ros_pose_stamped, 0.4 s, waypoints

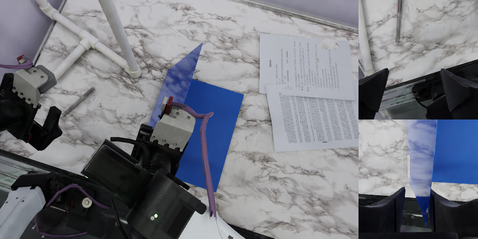R 171 56 201, 58 15 -80, 0 -98 -19, 40. L 172 334 171, 47 -17 -87, -33 -95 0, 91. Camera 129 -11 748, 23 7 -97, 29 -96 0
right_pose: {position: {x: 0.1714, y: 0.0565, z: 0.2012}, orientation: {x: -0.948, y: 0.029, z: -0.303, w: 0.089}}
right_gripper: {position: 0.0399}
left_pose: {position: {x: 0.1718, y: 0.3338, z: 0.1707}, orientation: {x: 0.953, y: -0.160, z: 0.255, w: 0.044}}
left_gripper: {position: 0.0908}

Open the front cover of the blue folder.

right_pose: {position: {x: 0.1684, y: 0.0640, z: 0.2114}, orientation: {x: -0.947, y: 0.044, z: -0.294, w: 0.120}}
right_gripper: {position: 0.0411}
